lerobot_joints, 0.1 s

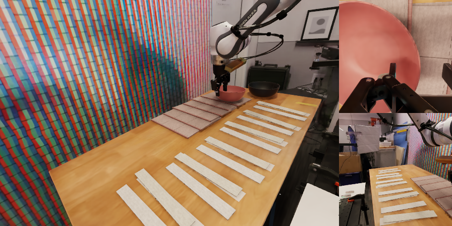R joints -13 39 8 -94 -18 133 6, 684 -97 79, 0 -14 -99, 0 99 -14, 63. Camera 187 673 396, 71 -56 -43, -65 -76 -9
{"j1.pos": -12.9, "j2.pos": 39.4, "j3.pos": 8.3, "j4.pos": -93.6, "j5.pos": -18.1, "j6.pos": 132.7, "j7.pos": 6.1, "grip.pos": 75}

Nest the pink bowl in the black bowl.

{"j1.pos": -12.9, "j2.pos": 39.4, "j3.pos": 8.3, "j4.pos": -93.6, "j5.pos": -18.1, "j6.pos": 132.7, "j7.pos": 6.1, "grip.pos": 26}
